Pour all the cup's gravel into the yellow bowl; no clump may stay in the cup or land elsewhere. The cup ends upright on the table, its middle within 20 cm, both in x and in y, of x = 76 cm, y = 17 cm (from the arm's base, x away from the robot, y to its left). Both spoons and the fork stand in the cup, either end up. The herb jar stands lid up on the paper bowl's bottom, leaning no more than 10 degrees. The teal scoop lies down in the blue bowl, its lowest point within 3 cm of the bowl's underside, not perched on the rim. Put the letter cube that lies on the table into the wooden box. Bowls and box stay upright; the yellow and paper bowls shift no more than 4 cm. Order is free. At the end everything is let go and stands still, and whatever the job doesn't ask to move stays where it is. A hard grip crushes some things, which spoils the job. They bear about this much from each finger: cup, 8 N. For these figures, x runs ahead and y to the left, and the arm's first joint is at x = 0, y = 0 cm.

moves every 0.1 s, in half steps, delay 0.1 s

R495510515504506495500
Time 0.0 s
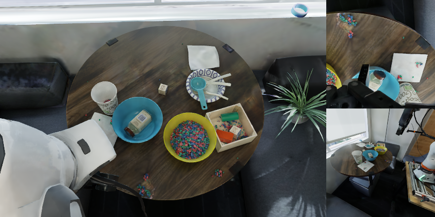C562 R459625276494598517402491519088e493566148

R489520532510512491500
R483536556517522482500
R481548574520528477500
R489544564518524479500
R490546568518526479500
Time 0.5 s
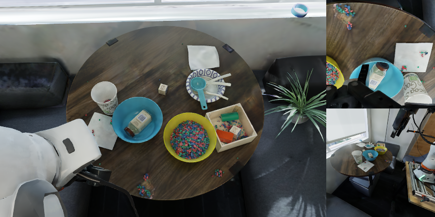C562 R456629282502597524404495528088e489564151

R490544573520528477500
R493534563519524481500
R486538567520524479500
R483538575522526480500
R486528567518522483500
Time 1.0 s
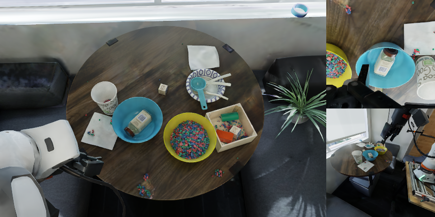C562 R453637292519593532409504542088e482563159

R479532573518524483500
R479532581519528481500
R479524573518522485500
R474532578518524485500
R474534584520526484500
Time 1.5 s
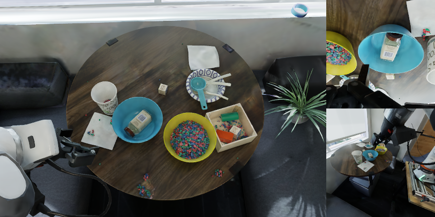C562 R450645303536585539418509556088e476561172

R478526571515522486500
R473530573515524486500
R475526568513524487500
R475522568513522492500
R473522561509518503500
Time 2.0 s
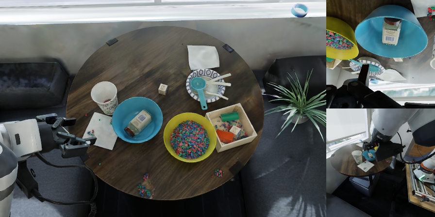C562 R448650313555572543428514568088e480561195

R474534569510522501500
R471544574513528492500
R471540562512524489500
R463552566513526487500
R467552573514530484500
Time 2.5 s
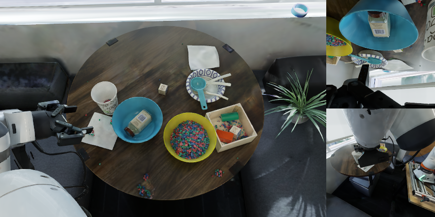C562 R444655324563565542438509578088e489570224

R476538566513526486500
R472542569515528482500
R474544571517530480500
R478534564515526482500
R475536561514526484500
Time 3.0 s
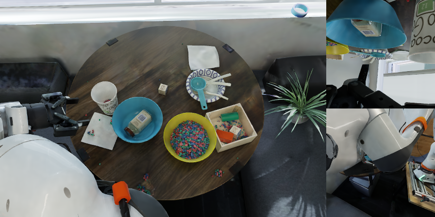C562 R440663335575554538451506587088e479586241

R480530554513524486500
R483522551511522487500
R485518544510520489500
R488514536508516490500
R490510530508514490500
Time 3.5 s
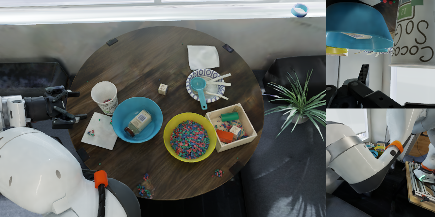C562 R437670344583545533462503593088e466603248

R492506525506512489500
R492504523505512491500
R493504521505510491500
R493504521503510491500
R494502517501508490500
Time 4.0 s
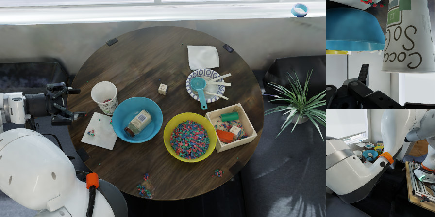C562 R436672347586541530467499595088e460611249

R496498511501506492500
R497496508498504493500
R501492504497502495500
R503488503497502495500
R503488503497500495500
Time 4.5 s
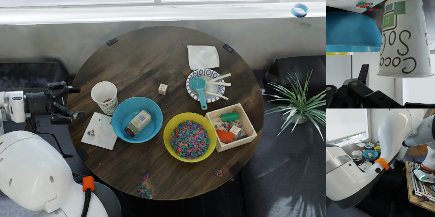C562 R435673348588539528470499595088e456616249

R501490503
R500496500
hold
hold
hold
